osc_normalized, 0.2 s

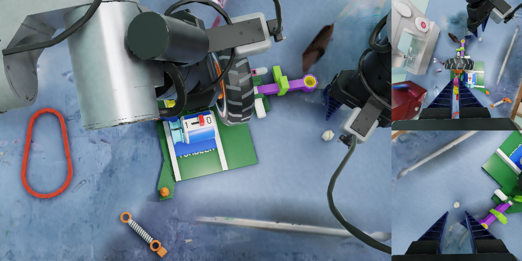R 387 -287 61, -26 19 -95, 56 83 1, 44. L 416 -42 255, 33 -41 -85, -94 -25 -25, 13. Camera 155 -2 858, 27 -3 -96, -1 -100 3

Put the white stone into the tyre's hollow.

[-0.002, -0.002, 0.004, 0.004, -0.001, -0.005, 0.14, 0.000, 0.000, 0.000, 0.000, 0.000, 0.000, 1.00]
